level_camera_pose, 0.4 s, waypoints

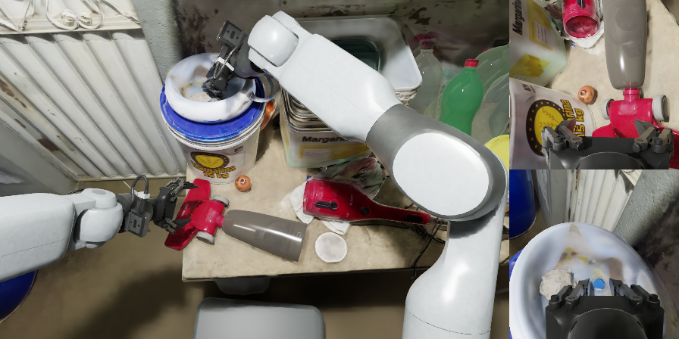R -123 619 589, -53 74 40, 34 -25 91, 32. L -157 773 320, 49 76 42, -23 58 -78, 89. Camera 925, 0 88 48, 100 0 0
R469655397447574540534475591032 L461693330549576542477558422089

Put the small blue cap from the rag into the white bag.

R483635386447575541535475590032
